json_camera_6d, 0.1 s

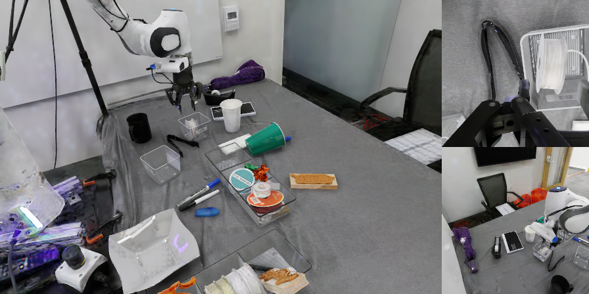R -129 -144 1075, 5 83 55, 89 -29 35, 46. Camera 612, -9 -82 -57
{"arm": {"position": [-0.129, -0.144, 1.075], "rotation": [-0.447, -0.475, 0.758, 0.893, -0.289, 0.346], "gripper": 0.046}}

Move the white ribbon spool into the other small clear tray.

{"arm": {"position": [-0.118, -0.142, 1.091], "rotation": [-0.435, -0.479, 0.763, 0.898, -0.295, 0.327], "gripper": 0.046}}
